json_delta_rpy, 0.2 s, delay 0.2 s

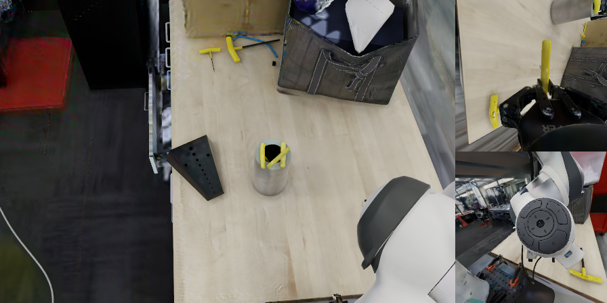R 365 -285 149, 69 12 -72, 71 10 70, 18. Camera -76 181 1197, 56 -4 -83, -9 -100 -1

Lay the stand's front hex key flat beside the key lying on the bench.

{"arm": {"position": {"x": -11.4, "y": -1.8, "z": -20.3}, "rotation": {"roll": 0.0, "pitch": 0.2, "yaw": 0.0}, "grip": 0.00}}
